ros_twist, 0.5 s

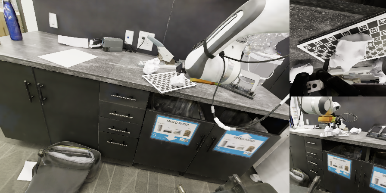R 681 -30 96, 67 -4 -74, 8 100 2, 88. Camera 35 370 368, 81 -25 -53, -18 -97 19

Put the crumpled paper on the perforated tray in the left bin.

twist: {linear: {x: -0.004, y: -0.001, z: -0.005}, angular: {x: 0.01, y: 0.01, z: 0.00}}
gripper: {position: 0.088}
